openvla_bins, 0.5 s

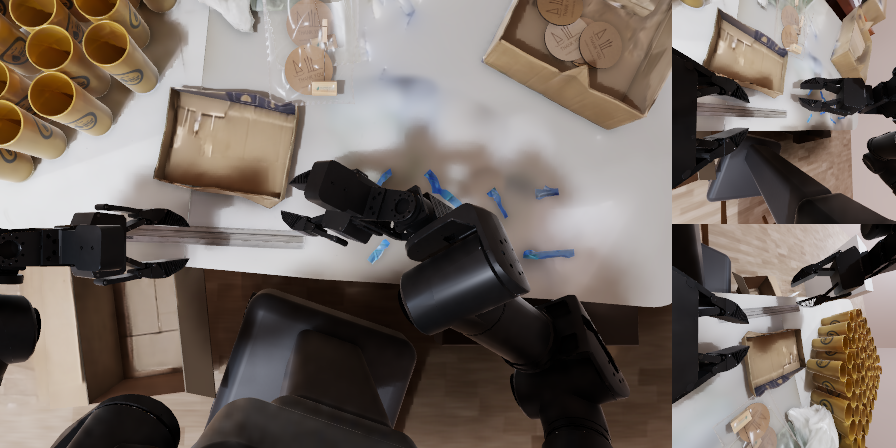R -61 -35 752, -71 -11 69, 29 -95 14, 40. L -228 27 730, 61 1 79, -1 100 0, 44. Camera 851, 4 -3 -100

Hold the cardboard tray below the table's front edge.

92 119 135 122 131 108 90 125 130 140 124 122 137 118
